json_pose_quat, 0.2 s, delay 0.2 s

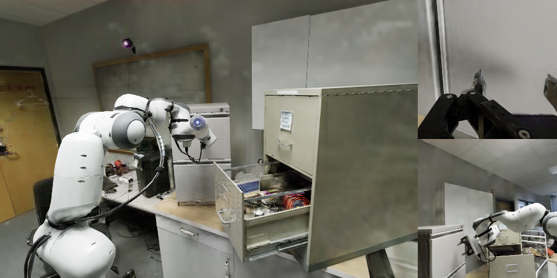R 802 125 497, 77 45 -44, 38 23 90, 74. Camera -173 -562 784, 81 54 -23, 55 -84 -5
{"arm": {"position": [0.802, 0.125, 0.497], "rotation": [0.263, 0.421, 0.738, 0.457], "gripper": 0.074}}

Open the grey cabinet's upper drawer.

{"arm": {"position": [0.818, 0.100, 0.579], "rotation": [0.301, 0.404, 0.690, 0.520], "gripper": 0.087}}
